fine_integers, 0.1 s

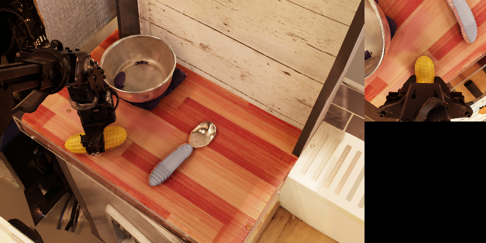R 248 107 27, -1 0 -100, -69 -72 1, 30. Camera 40 -190 595, 45 31 -84, 57 -82 0
24821,10654,2663,29088,-11666,-107,2961

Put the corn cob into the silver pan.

24821,10654,2663,29066,-11720,-107,0
